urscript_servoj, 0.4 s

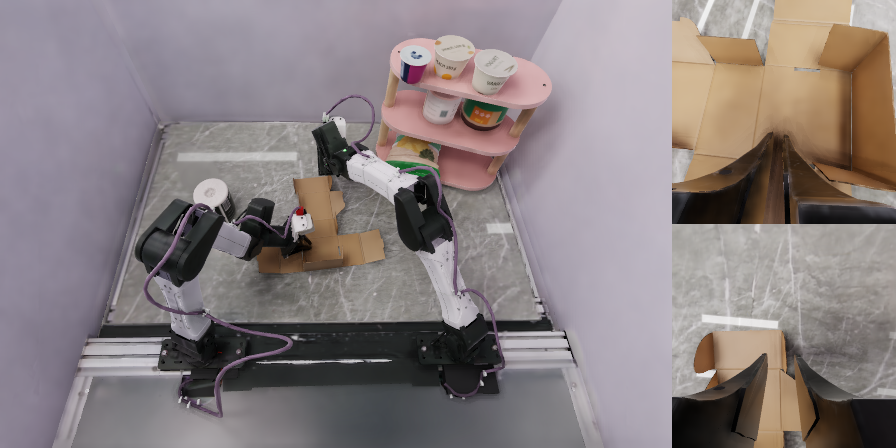R joints 34 137 115 -25 19 21, 524 -1 83, 72 9 -69, 10 -99 -3, 31. L joints -25 106 35 29 45 34, 294 61 21, 19 -87 -46, -98 -21 -3, 12. Camera -187 17 949, 51 -3 -86, -2 -100 3
servoj([0.5973, 2.3939, 2.0040, -0.4309, 0.3365, 0.3710]) # right
rq_move(165) # right
servoj([-0.4302, 1.8519, 0.6176, 0.5140, 0.7845, 0.5870]) # left
rq_move(219) # left

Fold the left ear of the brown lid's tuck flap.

servoj([0.6121, 2.4538, 1.9765, -0.3967, 0.3560, 0.3505]) # right
rq_move(167) # right
servoj([-0.4343, 1.8542, 0.6142, 0.4712, 0.7692, 0.5830]) # left
rq_move(217) # left
